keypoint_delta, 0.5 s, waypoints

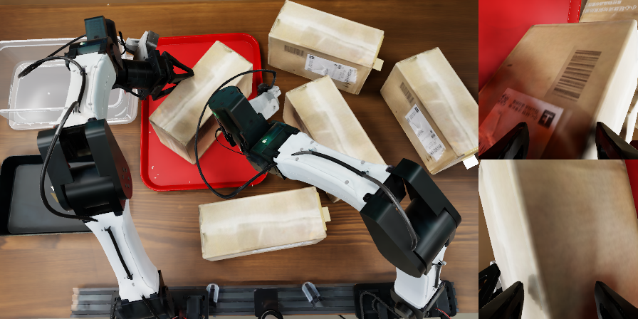R -51 787 376, -34 64 69, 35 77 -54, 50. L -142 791 442, 75 61 26, 59 -79 15, 47. Camera 920, -2 95 30, 100 2 0

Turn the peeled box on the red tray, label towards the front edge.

R484481505485489499487499498 L521480489509489494508499492
